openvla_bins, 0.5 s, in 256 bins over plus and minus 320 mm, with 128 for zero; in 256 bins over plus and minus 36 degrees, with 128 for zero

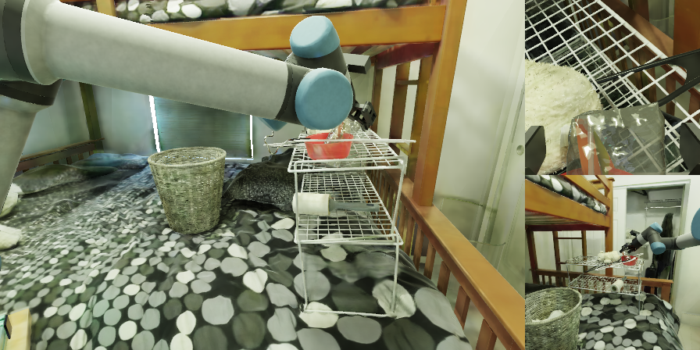R 213 -131 710, 45 35 82, 76 33 -56, 85. Camera 528, -2 -95 -31

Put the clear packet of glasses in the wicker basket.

128 128 128 128 128 128 135
